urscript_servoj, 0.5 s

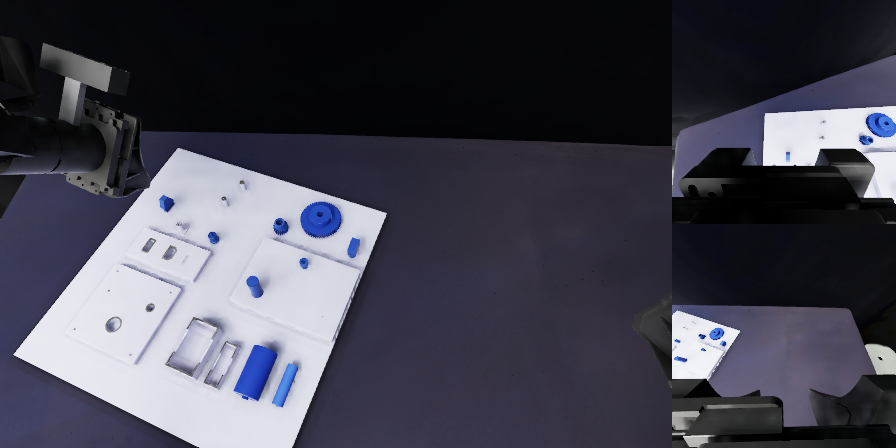R joints 1 72 72 -43 0 0, 332 -245 233, 74 2 -68, 2 -100 0, 73. L joints 11 131 114 -35 19 26, 560 318 96, 64 -21 -74, -37 -93 -5, 27. Camera 225 9 538, 53 5 -85, 5 -100 -3
servoj([0.0179, 1.2569, 1.2577, -0.7461, -0.0012, -0.0059]) # right
rq_move(2) # right
servoj([0.1835, 2.2797, 1.9967, -0.6187, 0.3327, 0.4623]) # left
rq_move(163) # left

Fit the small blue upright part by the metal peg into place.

servoj([0.1926, 2.3652, 2.0465, -0.7023, 0.3619, 0.5030]) # left
rq_move(164) # left
